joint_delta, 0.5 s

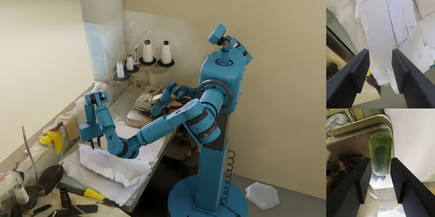R joints 132 -111 25 89 6 -120 80, 415 -62 140, 41 -9 -91, 20 98 0, 25. L joints -142 -73 135 -83 -48 110 -10, 572 386 198, 0 0 -100, -55 -84 1, 30. Camera -259 1452 1332, 31 -76 -56, -93 -38 0

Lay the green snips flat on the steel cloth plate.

R493517495471501547499475 L500500500500500500500501
